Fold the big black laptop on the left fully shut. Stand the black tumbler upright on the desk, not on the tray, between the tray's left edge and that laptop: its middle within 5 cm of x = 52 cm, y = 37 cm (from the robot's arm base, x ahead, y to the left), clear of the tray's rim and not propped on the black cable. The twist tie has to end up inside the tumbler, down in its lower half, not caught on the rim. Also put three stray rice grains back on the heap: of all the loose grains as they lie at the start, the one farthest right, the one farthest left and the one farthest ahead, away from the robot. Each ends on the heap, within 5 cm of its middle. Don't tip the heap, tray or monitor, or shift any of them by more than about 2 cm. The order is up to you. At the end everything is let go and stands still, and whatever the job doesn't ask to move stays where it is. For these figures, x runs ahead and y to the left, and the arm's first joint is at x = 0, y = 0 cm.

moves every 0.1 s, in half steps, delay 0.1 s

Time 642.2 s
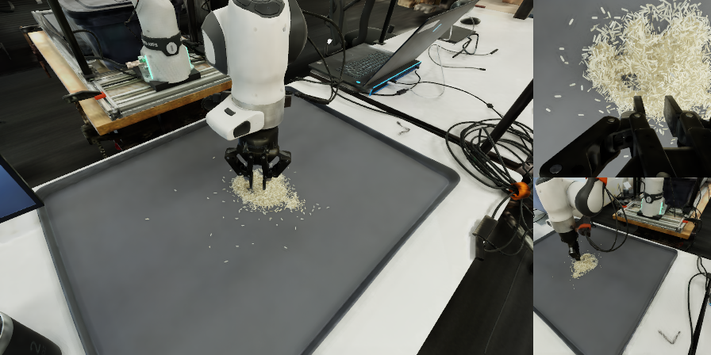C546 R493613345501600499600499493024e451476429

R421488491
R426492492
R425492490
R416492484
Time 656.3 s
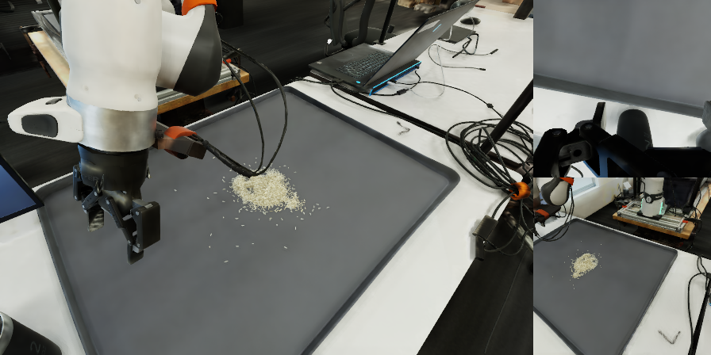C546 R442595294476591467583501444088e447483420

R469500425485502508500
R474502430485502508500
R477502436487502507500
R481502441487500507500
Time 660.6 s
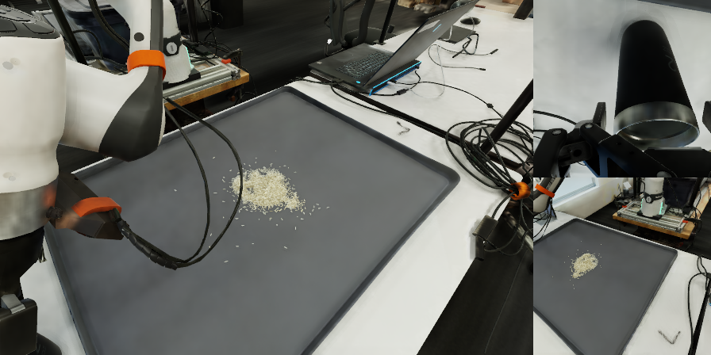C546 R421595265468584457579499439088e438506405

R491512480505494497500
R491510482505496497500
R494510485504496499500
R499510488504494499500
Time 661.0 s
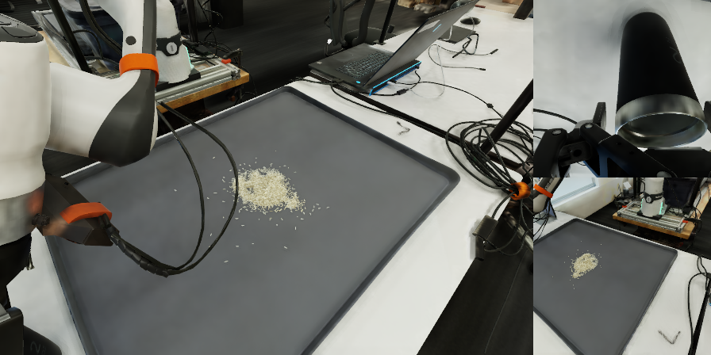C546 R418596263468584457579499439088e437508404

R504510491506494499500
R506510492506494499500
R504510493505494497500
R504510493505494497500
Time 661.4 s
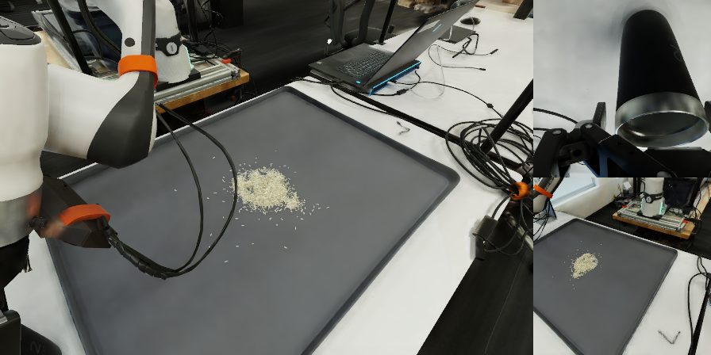C546 R418596263468585457580499439088e436509404

R502508493
R500504494
R501502496
hold
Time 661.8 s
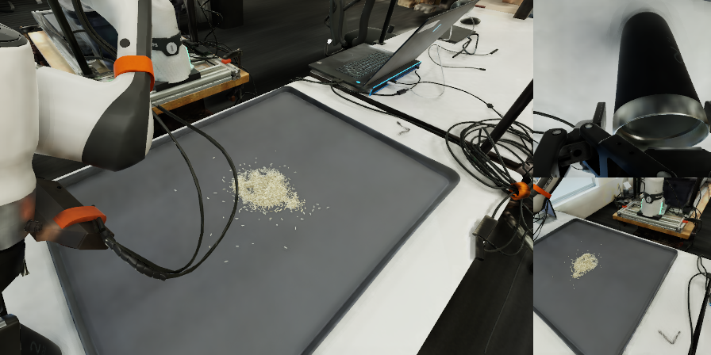C546 R418597262470586458581500441088e435510403

hold
hold
hold
hold
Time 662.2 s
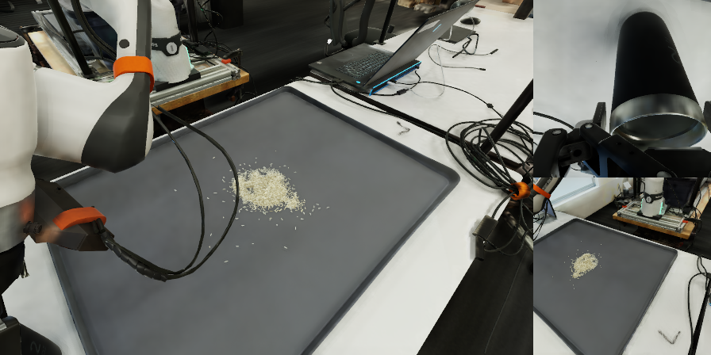C546 R419597262470586458581499441088e435511403

hold
R500500502500502500460
R500500502500502500460
R500498502500502502460
R500498502499502502460
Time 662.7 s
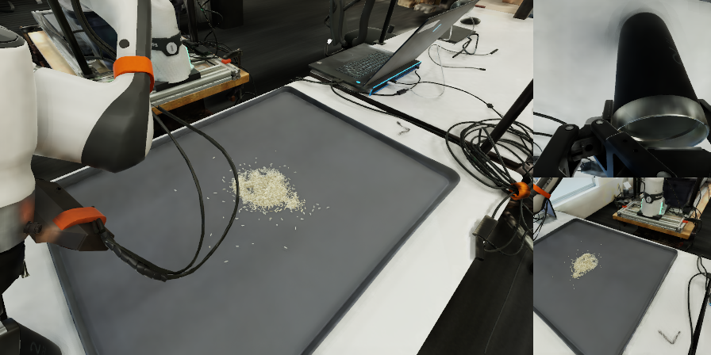C546 R419597262470586458581500441074e435511403

R500498500498500500460
R500498500498500500460
R500498500498500500460
hold
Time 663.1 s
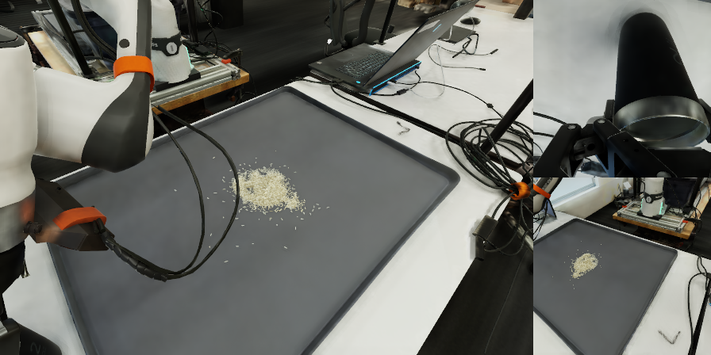C546 R419597262470586458581500442073e435510403

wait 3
R496450501
R496402501
R511368518500498500490
R524348539502496500490
R541386570506490500490
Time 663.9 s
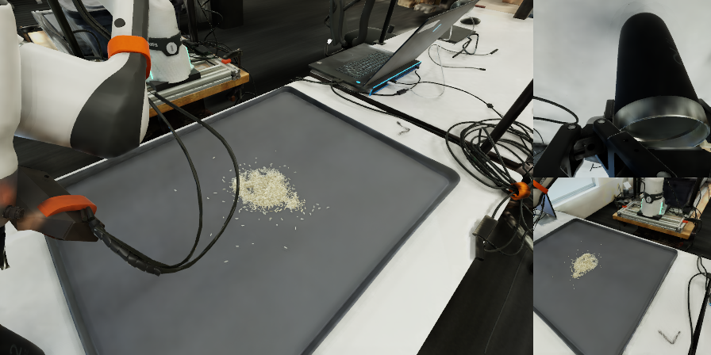C546 R420583260470584455581497442073e436504406

R553432594509484502490
R556472607511480501490
R542494591509482502490
R539498589507480502490
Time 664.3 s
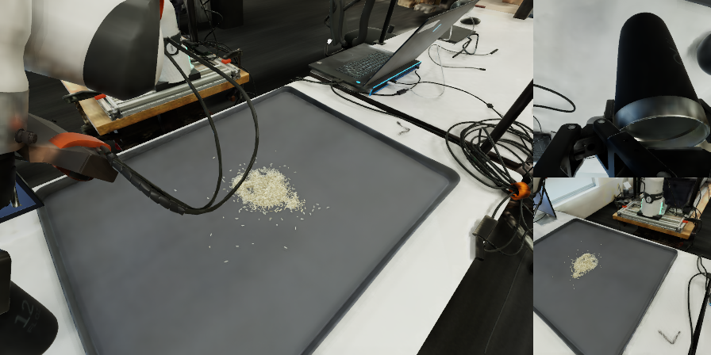C546 R428575268473585455584498446073e440492412

R541494587502478501490
R548488591502478501490
R539486579502480501490
R544482582502480501490
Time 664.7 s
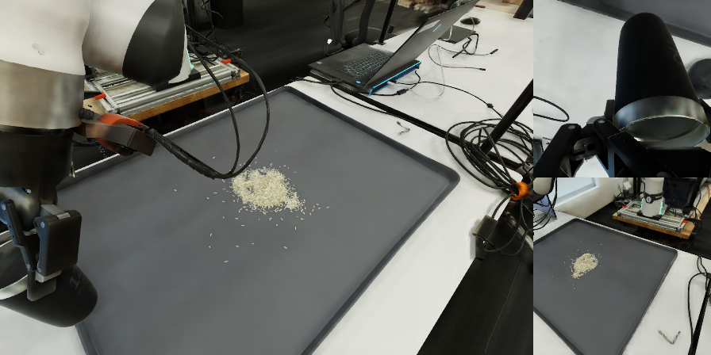C546 R435577278476585453588499452073e443483418

R546482583502478501490
R552482590502476501490
R542484576502480501490
R544482577502480501490
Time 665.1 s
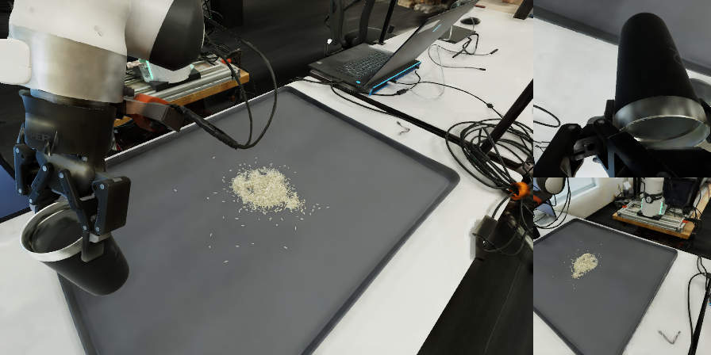C546 R443577288480585452591499459073e445476425

R547482579500478502490
R553482586500476502490
R543482572500480500490
R544482575500482500490
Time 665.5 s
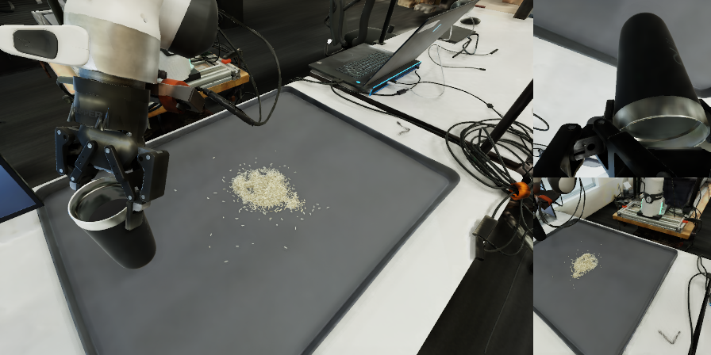C546 R451578299484586451595500468073e446470432

R546482577500480500490
R554482581500480500490
R544482569500484498490
R547482571500484498490
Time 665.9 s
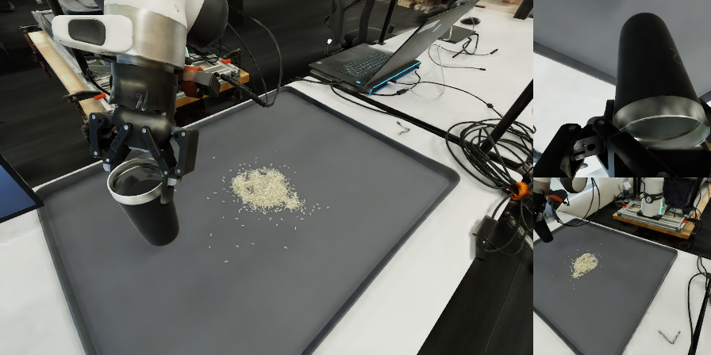C546 R457578307487586450597500476073e446466437

R549482572500482498490
R555482579500482498490
R546482567500486498490
R548482568500484498490
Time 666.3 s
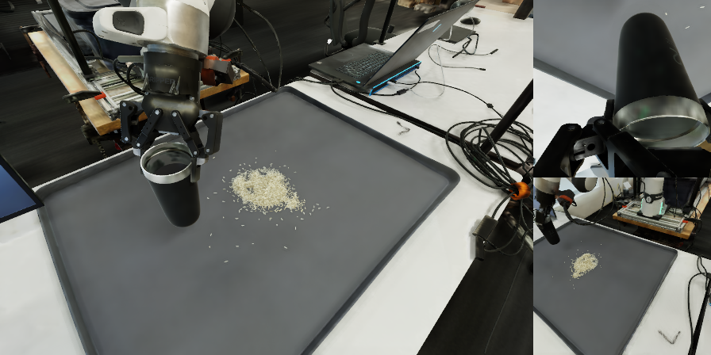C546 R466578318491586450599501484073e446462443

R549480572498482499490
R555482579498482499490
R545482565499486496490
R548482568499484496490
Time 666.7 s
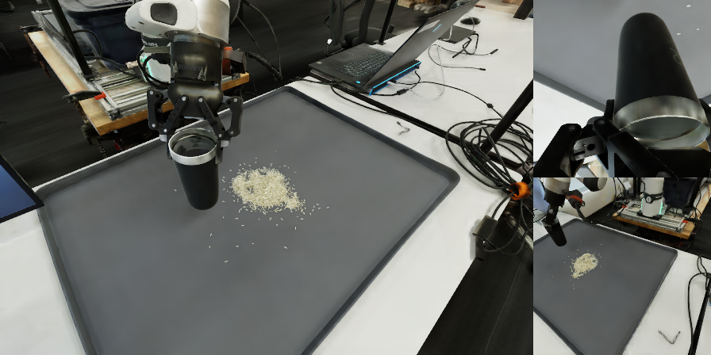C546 R472578327494586449600501491073e446460448

R550482568499482496490
R557482576499480496490
R547482562499484496490
R550482566499484496490
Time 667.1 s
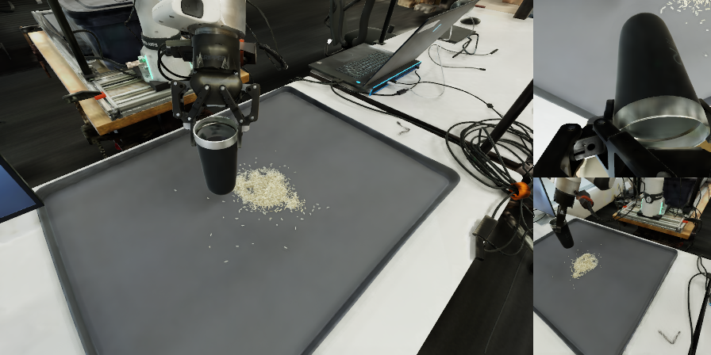C546 R481578337499586449600501500073e445457453

R550482568499484496490
R558482574499482496490
R547482562499486496490
R549482564499484496490
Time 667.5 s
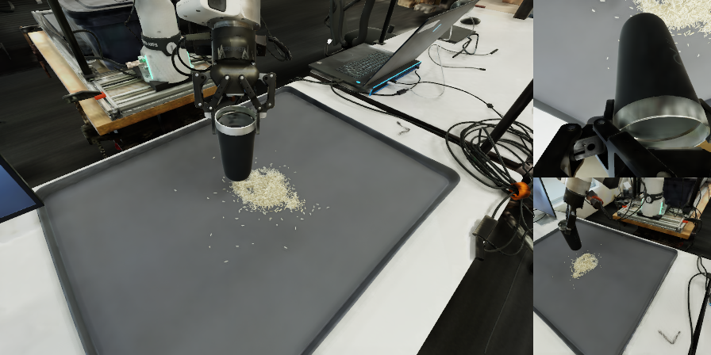C546 R488579346502586449600501506073e444455457

R552482565499482496490
R558482572499480496490
R548482558499484496490
R548482560501484496490
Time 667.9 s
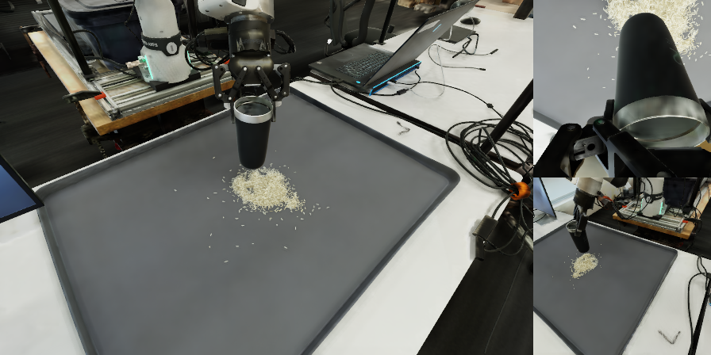C546 R496579357507586449599501515073e443454460

R551482563500484498490
R557482570500482498490
R546482558500486498490
R546482558500486498490
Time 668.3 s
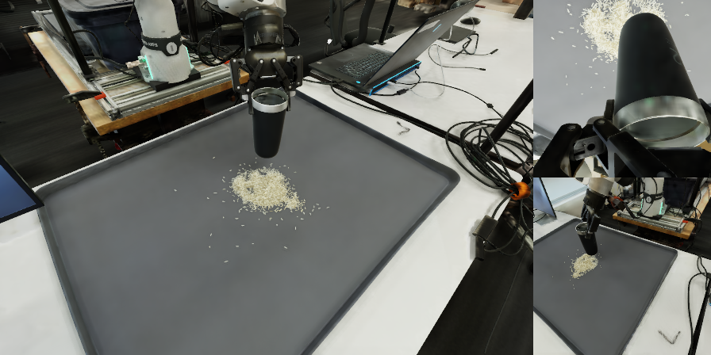C546 R505579366512586450597500523073e442453463

R546482560500484498490
R550482568500484500490
R541482556500486500490
R544482559498486500490
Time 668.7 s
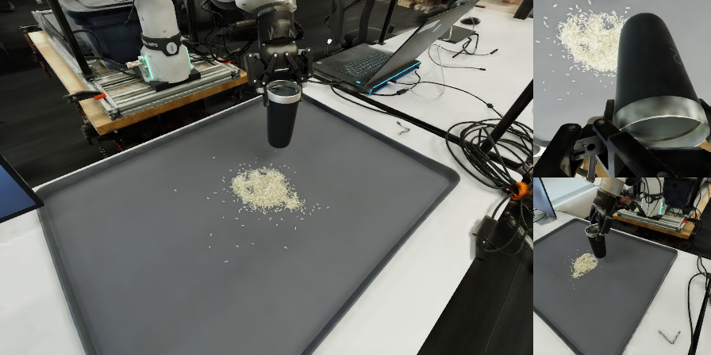C546 R511579374516586451595499530073e441452464

R549482562498484500490
R555482571498484500490
R545482557498488500490
R548482558498486500490
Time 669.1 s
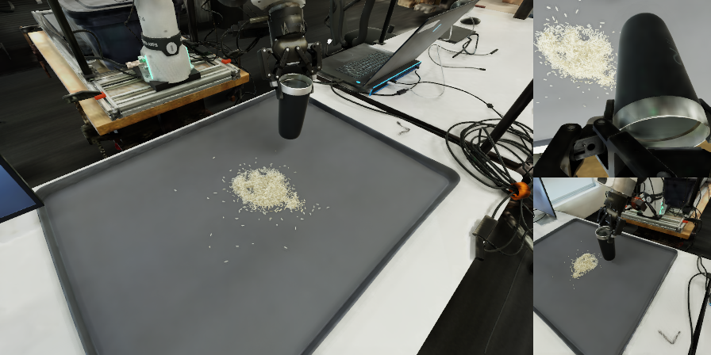C546 R519580385520586453592499538073e440452466

R550482559498484500490
R555482569498482500490
R545480555498486500490
R545480557496486501490
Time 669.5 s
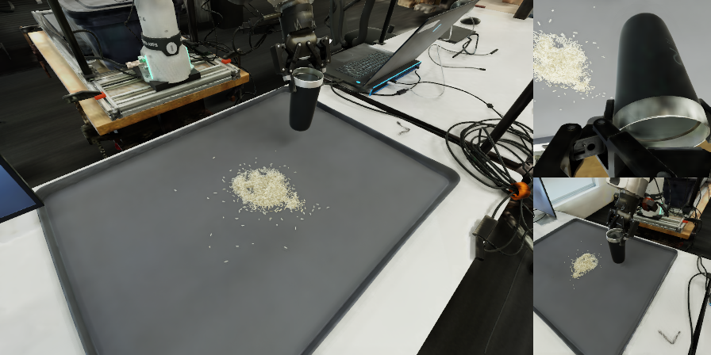C546 R527580395524586455589499546073e441451468

R550480559496486499490
R556480566496484499490
R548478552496488499490
R550478551496486501490
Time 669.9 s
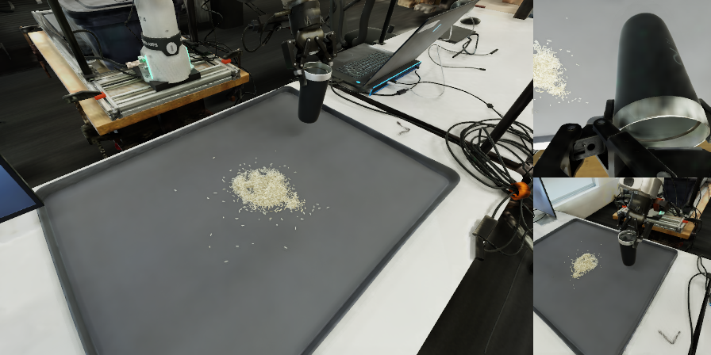C546 R534580405527586458585498552073e442451469

R557478552496486501490
R565478560496484499490
R555480546494486501490
R556482548494486501490
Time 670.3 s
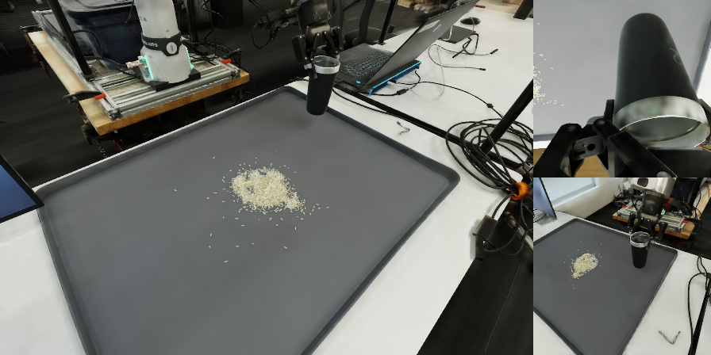C546 R541580414531586460581498558073e443452471

R560484551494484501490
R569486559494482501490
R559490545494486501490
R561492546495484503490
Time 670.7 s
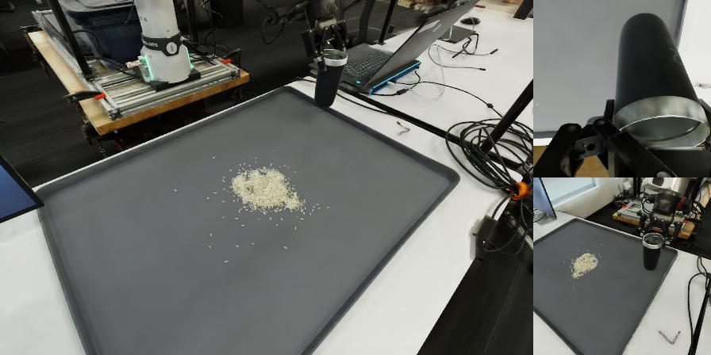C546 R548579424535586463577497564073e445452473

R564494548495482503490
R572492556493480504490
R563492544493482504490
R564496548492482502490
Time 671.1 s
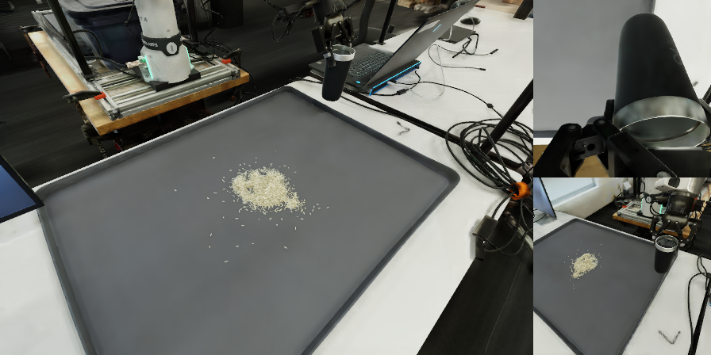C546 R554579432537586465573497569073e447453475

R567500551492480502490
R573504558494478501490
R563502546494482501490
R551528530496486501490
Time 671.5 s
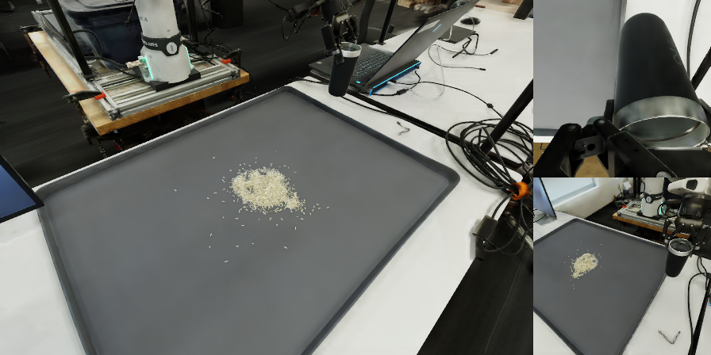C546 R562581442539586467567498575073e452455478

R539546515496490501490
R533556508496492501490
R533556506496494499490
R534544504497496497490
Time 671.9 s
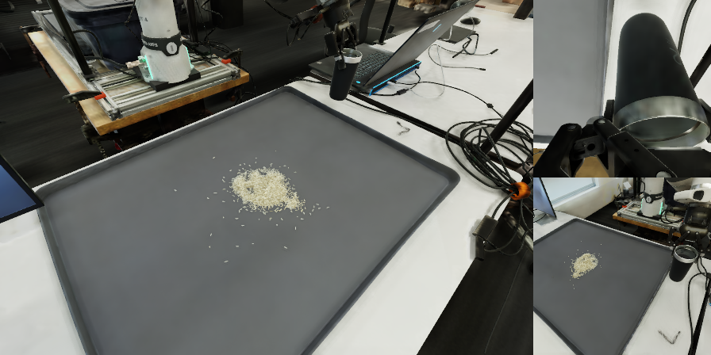C546 R563587444539587468564499577073e457458480

R533532500497496497490
R531522498497496497490
R526516497497498495490
R524512496497498495490
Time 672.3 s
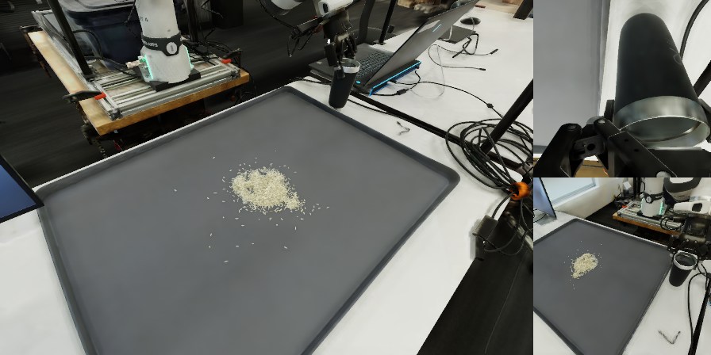C546 R565594445538587469564500577073e463462482

R522512498497498497490
R522508498497496497490
R522506498497496497490
R522508498497496497490
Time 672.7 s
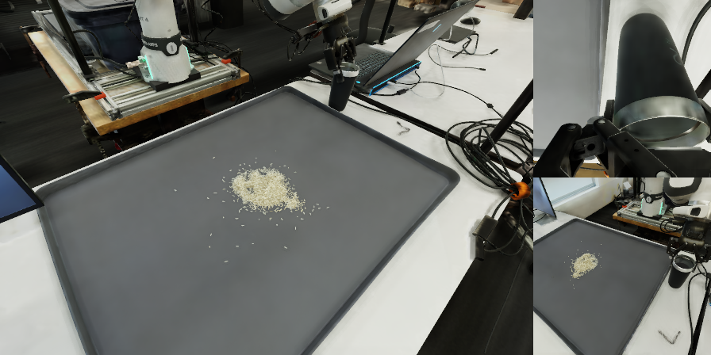C546 R565597445539587468564500577073e465463483

R522506498
R520506499
R518506499
R516506500
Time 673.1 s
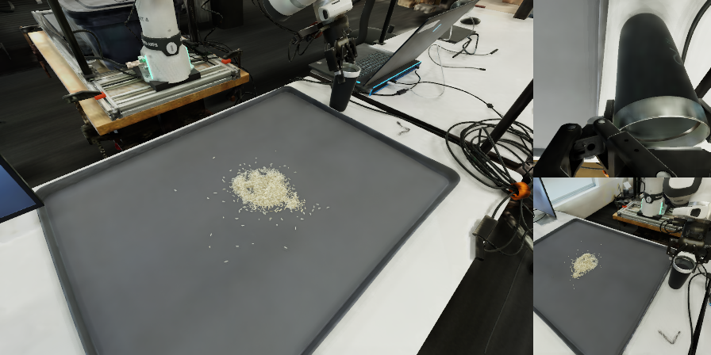C546 R566597445539586468564499577073e466464484

R515506500
R513506501
R511504501
R507504502
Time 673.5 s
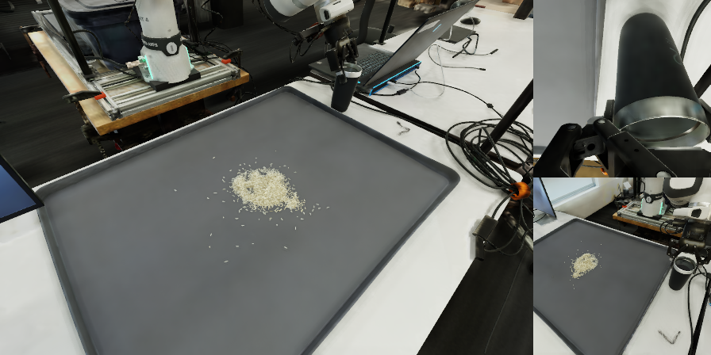C546 R567597444540586468563500577073e467464484

R505504503
R504504501
R502504501
R502504501
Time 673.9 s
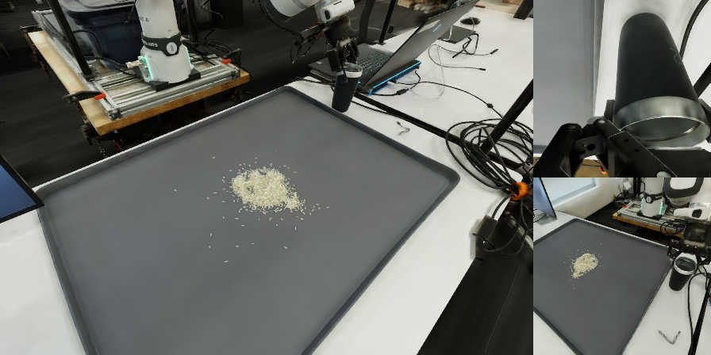C546 R567597444540586468563500578073e467465484

R500504502
R500504502
R499504502
R499504502
R499504502
R499504502
R498504500500500500515
R498504500500500500515
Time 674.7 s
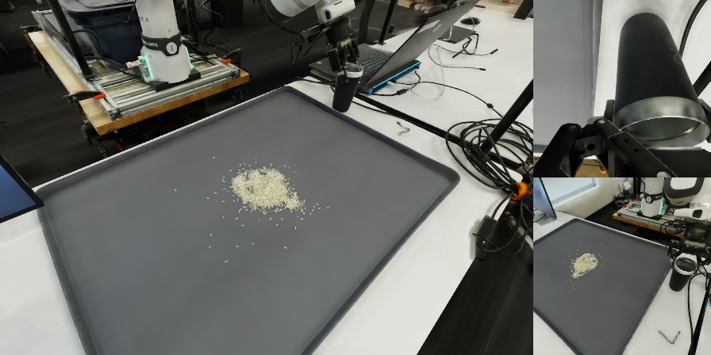C546 R568597444540586468563500578073e467465484

R498504500500500500515
R500500500500500500510
R503490497
R505482497
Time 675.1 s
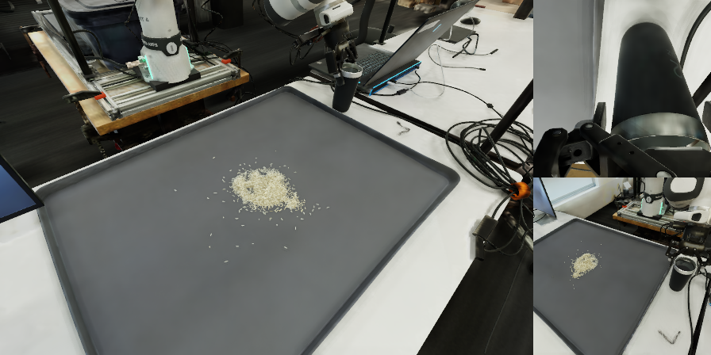C546 R567600445539586468563500578088e469466485

R503482497
R499486496
R495488497
R494490500
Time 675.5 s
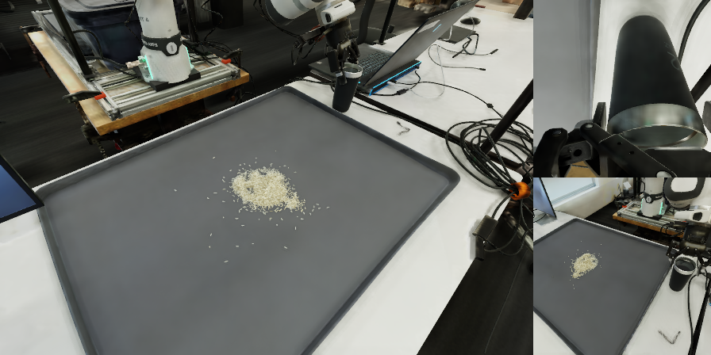C546 R568598445540586468563500578088e469466485

R494494500
R492482502
R490468501
R490444501
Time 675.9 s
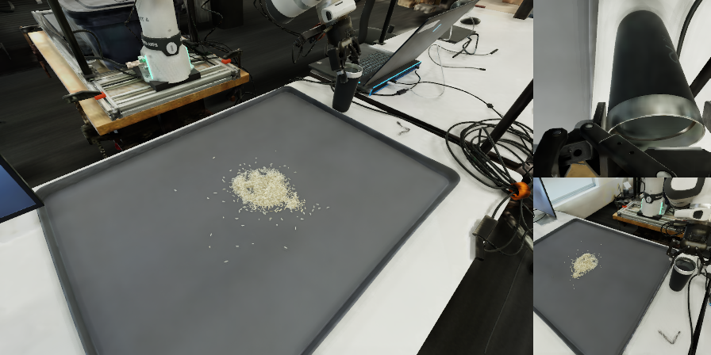C546 R569596445541585468563499578088e466464484

R490424501
R499404496507500502500
R508392492513498503500
R523412484523496502500
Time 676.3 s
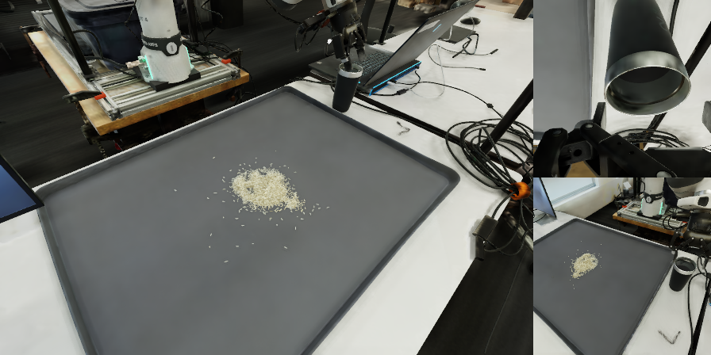C546 R571585444542585469564497577088e461460480

R519444485521496503500
R532468479530494503500
R526494487522494505500
R547494484530494505500
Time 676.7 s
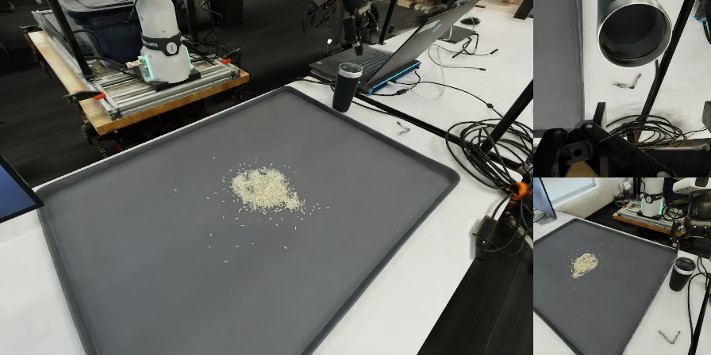C546 R575574441544588481564484575088e454457472

R567490479538494503500
R562496482533494502500
R575496477537494499500
R585498476543494499500
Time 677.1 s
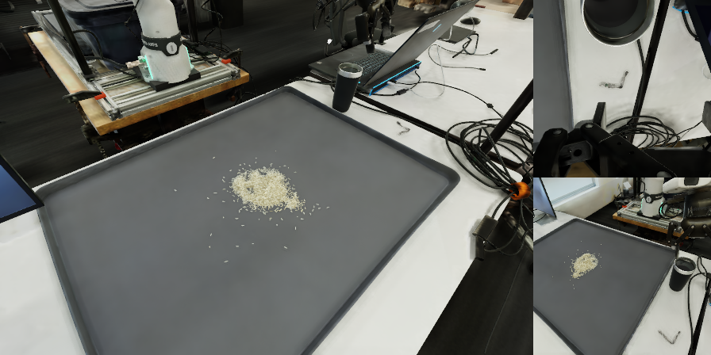C546 R581569437544590495563473572088e455458466

R575504485537496499500
R586498480541494498500
R592496481547494496500
R579500488538494496500
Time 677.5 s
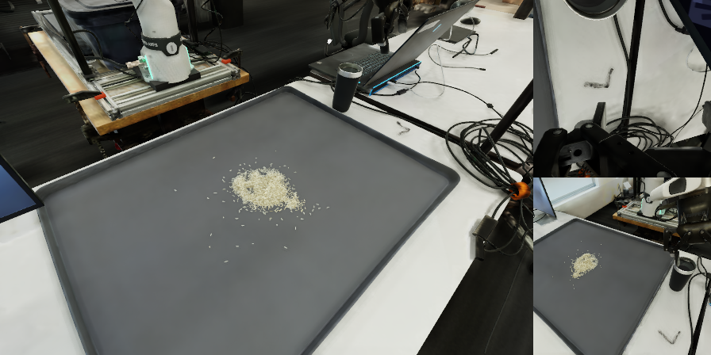C546 R588567434544589509563462568088e458462460

R587496486544496493500
R595494490550496493500
R607492506548496494500
R619492513541496492500
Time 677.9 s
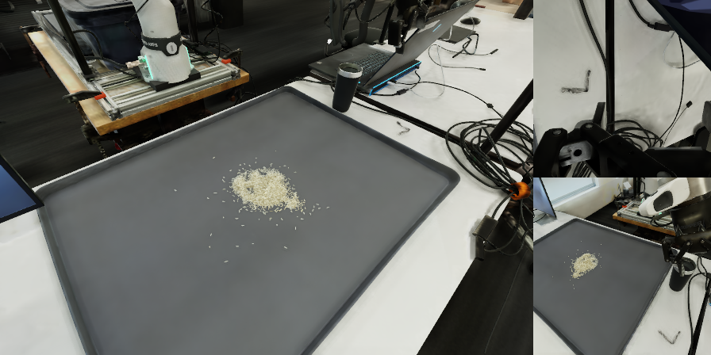C546 R597564431545586526563450559088e464469452

R608498520531496492500
R604506537523496494500
R600510553518498497500
R596510562514500498500
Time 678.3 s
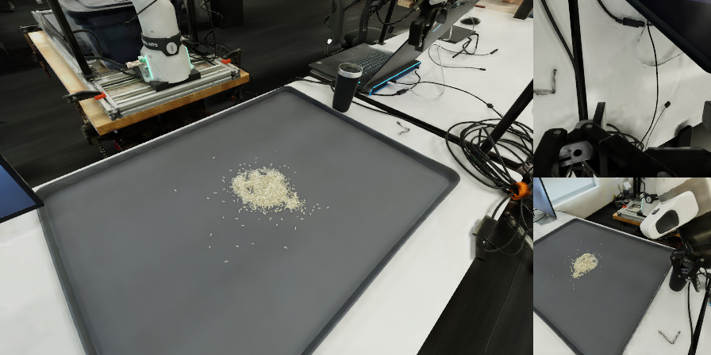C546 R610562434546581536560441555088e471478448

R579512552511502501500
R569516542509502502500
R557518529507502502500
R551520522505502503500
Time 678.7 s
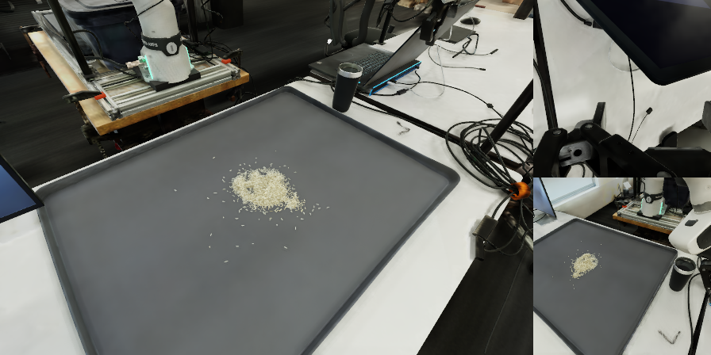C546 R621560444548579539558438553088e478485450

R544520518505502503500
R539520515505502505500
R532520512505502505500
R529520509503502505500
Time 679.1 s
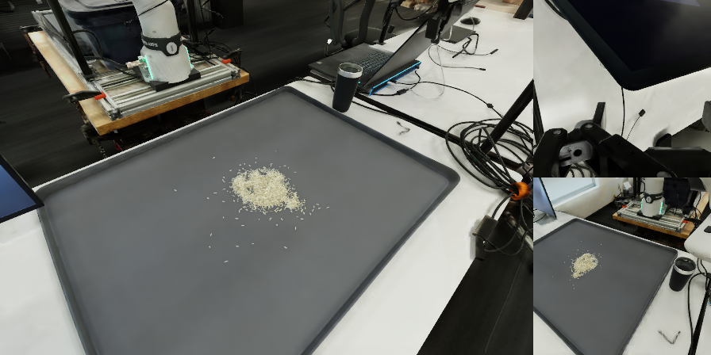C546 R626560447547579540558438553088e481489451

R527522510
R525522510
R525522510
R520522507
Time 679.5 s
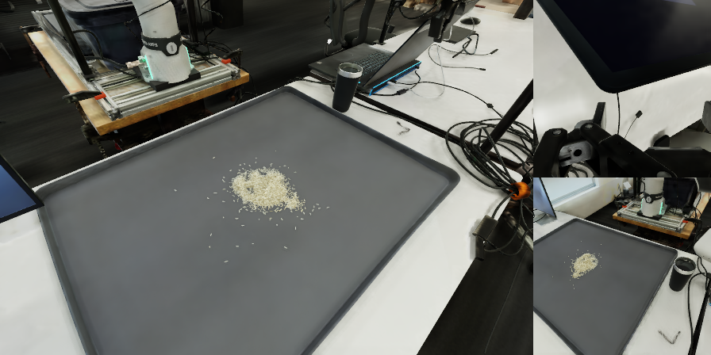C546 R628560449547579540558438553088e483491452

R515522502
R512522499
R509522496
R507522496
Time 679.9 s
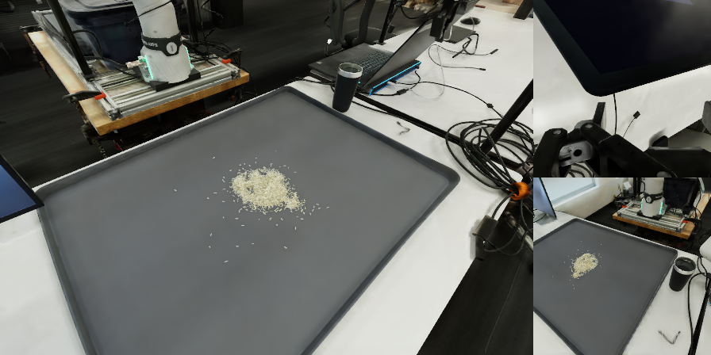C546 R629560450547579540558438553088e484493452

R506522499
R508518498
R508512498
R506504499
